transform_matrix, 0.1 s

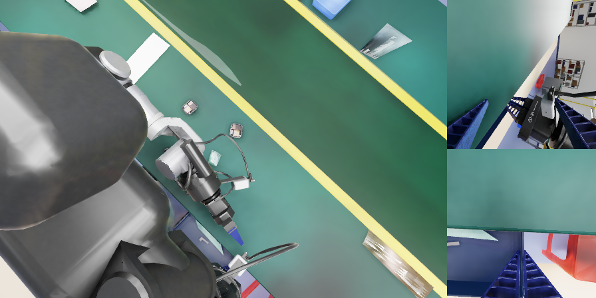R 2 -348 -54, 34 2 -94, 7 -100 0, 7. L 101 -278 55, -13 -88 -46, -8 -45 89, 101. Camera 140 -190 944, 12 12 -99, 70 -71 0
right matrix: 0.937 0.066 0.342 0.002 0.062 -0.998 0.022 -0.348 0.343 0.001 -0.939 -0.054; gripper: 0.007
left matrix: 0.989 -0.079 -0.125 0.101 -0.148 -0.449 -0.881 -0.278 0.014 0.890 -0.456 0.055; gripper: 0.101

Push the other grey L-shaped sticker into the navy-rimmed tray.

right matrix: 0.937 0.066 0.343 0.002 0.062 -0.998 0.022 -0.347 0.344 0.000 -0.939 -0.054; gripper: 0.000
left matrix: 0.990 -0.075 -0.123 0.106 -0.143 -0.448 -0.882 -0.278 0.011 0.891 -0.454 0.053; gripper: 0.103
